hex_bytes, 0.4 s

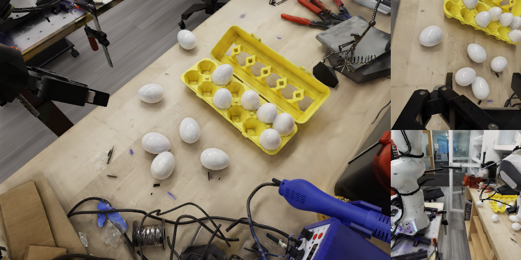R -168 369 252, 66 72 22, 70 -46 -55, 75. Camera 554, 0 89 45, 100 -1 0

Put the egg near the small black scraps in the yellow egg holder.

7197CD9BE5568D2D11228
